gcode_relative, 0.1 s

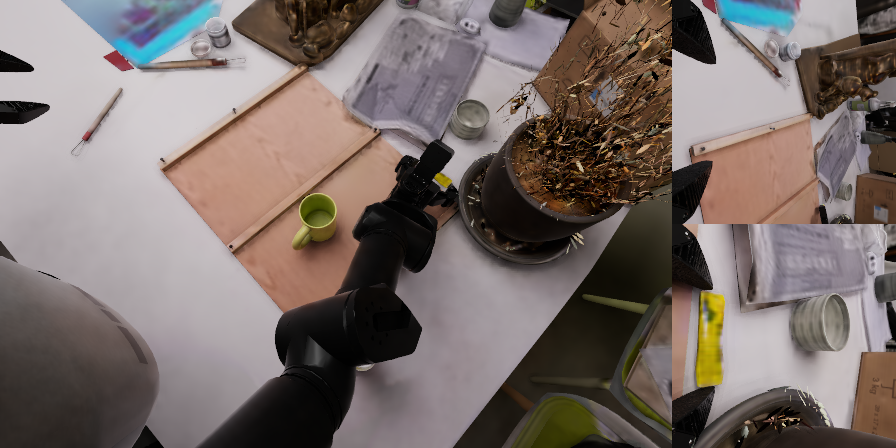R 698 -186 0, 79 -3 -62, -6 -100 -2, 92. L 264 452 253, 75 -29 -60, -37 -93 -2, 92. Camera 223 -243 797, 26 20 -94, 61 -80 0

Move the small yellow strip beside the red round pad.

T1 G91 G1 X-0.4 Y-0.1 Z0.8 A0.0 B0.0 C0.0 S74.6
